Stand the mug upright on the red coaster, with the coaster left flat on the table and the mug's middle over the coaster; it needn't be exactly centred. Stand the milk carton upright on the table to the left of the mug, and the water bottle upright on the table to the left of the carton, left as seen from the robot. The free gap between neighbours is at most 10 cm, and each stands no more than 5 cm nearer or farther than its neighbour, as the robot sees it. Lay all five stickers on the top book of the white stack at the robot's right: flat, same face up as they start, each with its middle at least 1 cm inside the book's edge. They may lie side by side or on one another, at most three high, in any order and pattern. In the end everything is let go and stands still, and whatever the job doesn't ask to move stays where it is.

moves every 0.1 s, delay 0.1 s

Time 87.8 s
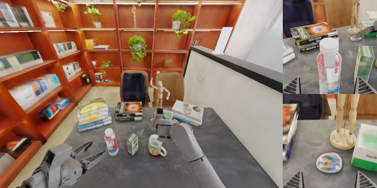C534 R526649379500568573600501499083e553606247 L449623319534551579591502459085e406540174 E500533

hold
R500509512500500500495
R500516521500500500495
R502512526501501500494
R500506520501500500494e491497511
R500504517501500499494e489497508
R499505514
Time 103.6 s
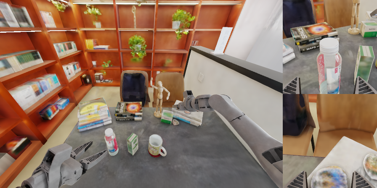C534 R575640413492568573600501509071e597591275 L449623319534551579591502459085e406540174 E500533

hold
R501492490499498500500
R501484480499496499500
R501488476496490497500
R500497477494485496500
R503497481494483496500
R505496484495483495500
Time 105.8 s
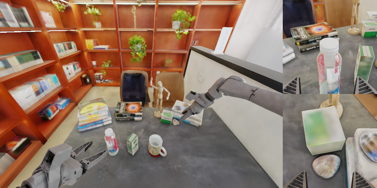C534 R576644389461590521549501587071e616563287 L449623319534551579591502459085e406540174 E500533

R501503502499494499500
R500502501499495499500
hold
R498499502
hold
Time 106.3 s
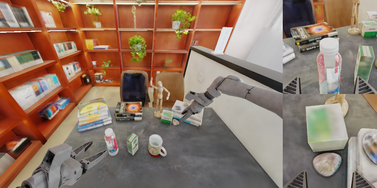C534 R577645389462591517544502590071e614563290 L449623319534551579591502459085e406540174 E500533

hold
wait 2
R495503496500501500500
R490505492500502500500
R486517493
R485525498
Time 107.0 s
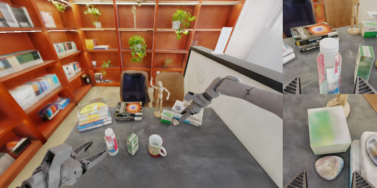C534 R574646389462591518545501589071e614564289 L449623319534551579591502459085e406540174 E500533

R484526500
R488522501
R492518502
R494515503
R495513503
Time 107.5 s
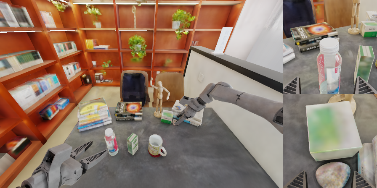C534 R569655390462591518545501589071e610568291 L449623319534551579591502459085e406540174 E500533

R496511502
R497509501
R498508502
R498507502
R498507502
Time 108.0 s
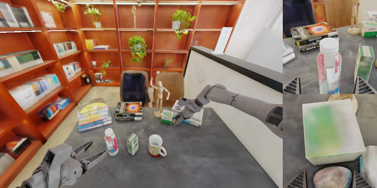C534 R567659391461591518545502589071e607569292 L449623319534551579591502459085e406540174 E500533

R499505502
R499504502
R499503502
R500502502
hold
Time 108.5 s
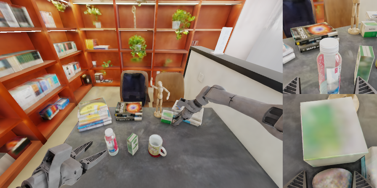C534 R566661391462591517545502589071e606570293 L449623319534551579591502459085e406540174 E500533

hold
hold
R501500501500500500495
R501500501500500500495
R500500501500500500494
R499500500500500500494
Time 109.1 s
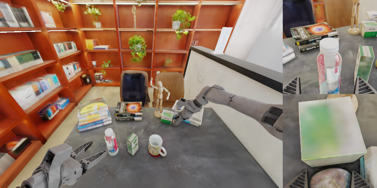C534 R566661392462591518545502589065e606570293 L449623319534551579591502459085e406540174 E500533

R499500499500500500494
R500500499500500500494
R501501499500500500495
R500501500500500500495
R500501500500500500507
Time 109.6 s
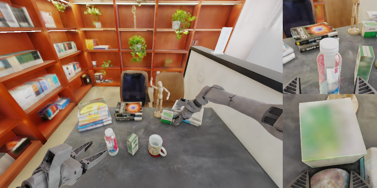C534 R566661392462591518545501589061e606570293 L449623319534551579591502459085e406540174 E500533

hold
hold
hold
R504488494500501500500
R508475489
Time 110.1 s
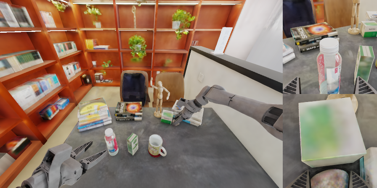C534 R566660392462591518545501589060e607570293 L449623319534551579591502459085e406540174 E500533

R514469487500504500500
R517471484499506500500
R521473483499508500500
R522474484500509500500
R525477487500510500500
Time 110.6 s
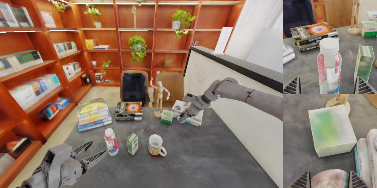C534 R574644385463590522554501584060e617563285 L449623319534551579591502459085e406540174 E500533

R528479488499510499500
R531480494499510499500
R531480498499510500500
R532483504500510500500
R533486508500510500500e500500499
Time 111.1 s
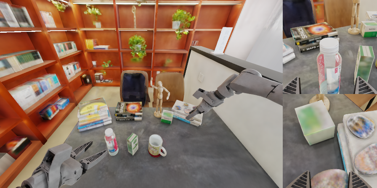C534 R587635383468591527566501575060e623559280 L449623319534551579591502459085e406540174 E500533

R533492513500510500500e496504505
R529502512498510500500
R516502508499506501500
R512500512500505501500
R514502515500505501500
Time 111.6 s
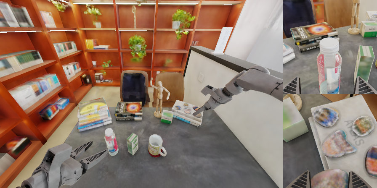C534 R601633389472591531577501564060e622559282 L449623319534551579591502459085e406540174 E500533

R513502516500505500500
R507499511
R503502507
R503506504501501500500
R501507504
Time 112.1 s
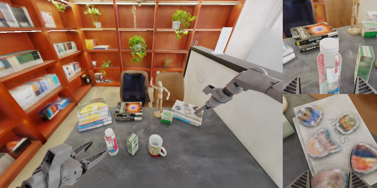C534 R606635394475591533581501559060e619560285 L449623319534551579591502459085e406540174 E500533

R500508502
R499507502500501501500
R501507501
R500506501
R500505501
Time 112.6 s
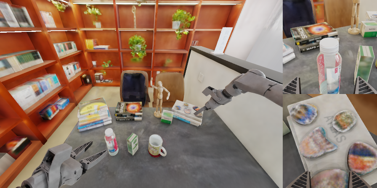C534 R607638395475591534581501558060e618562285 L449623319534551579591502459085e406540174 E500533

R500506501
R500505500
R499502500
hold
hold
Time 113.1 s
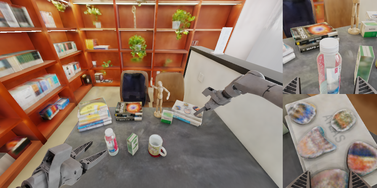C534 R607640395474591534581501558060e618562286 L449623319534551579591502459085e406540174 E500533

hold
R499501500500501500517
R499500500500501500517
R498500499499500500511
R498499500
R500498501
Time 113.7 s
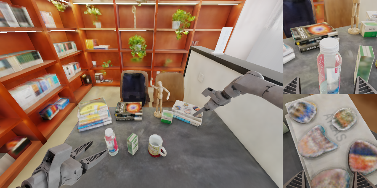C534 R607640395475591533581501558075e618562286 L449623319534551579591502459085e406540174 E500533

R501499501
hold
R503488497
R506478493
R507470492
R505469493
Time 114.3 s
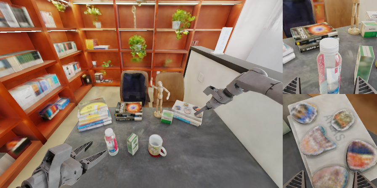C534 R608635393475591533581501558076e619560285 L449623319534551579591502459085e406540174 E500533

R504468494
R503468495
R503468495
R504467495
R503479498
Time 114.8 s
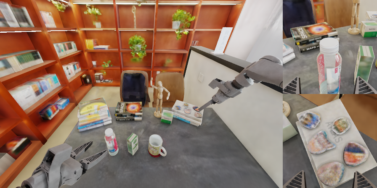C534 R610621390475591533581502558076e623554283 L449623319534551579591502459085e406540174 E500533

R502492500
R500500499
R500500499
hold
hold
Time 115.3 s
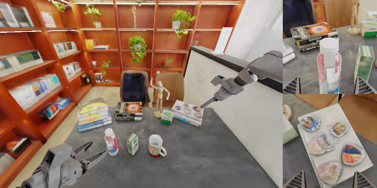C534 R611617390475591533582501558076e624552283 L449623319534551579591502459085e406540174 E500533

hold
hold
hold
hold
hold
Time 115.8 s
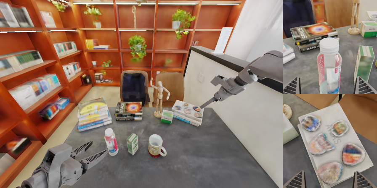C534 R610617390475591533582501558076e624552283 L449623319534551579591502459085e406540174 E500533

hold
hold
hold
hold
hold
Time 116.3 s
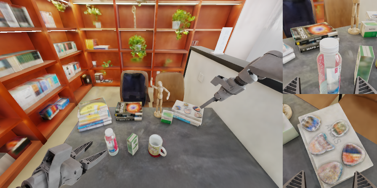C534 R610617390475591533582501558076e624552283 L449623319534551579591502459085e406540174 E500533

done
